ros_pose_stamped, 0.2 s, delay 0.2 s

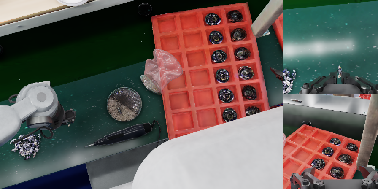R 287 -465 194, 74 28 -61, 35 -94 0, 89. L 319 214 53, 0 -1 -100, -9 -100 1, 10. Camera 104 25 1084, 22 -7 -97, -29 -96 0
right_pose: {position: {x: 0.2873, y: -0.4650, z: 0.1940}, orientation: {x: -0.882, y: -0.160, z: -0.435, w: 0.081}}
right_gripper: {position: 0.0894}
left_pose: {position: {x: 0.3192, y: 0.2143, z: 0.0533}, orientation: {x: 0.999, y: -0.047, z: 0.001, w: 0.004}}
left_gripper: {position: 0.0097}

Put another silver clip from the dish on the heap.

left_pose: {position: {x: 0.3109, y: 0.2656, z: 0.0502}, orientation: {x: 0.999, y: -0.032, z: 0.001, w: 0.000}}
left_gripper: {position: 0.0000}
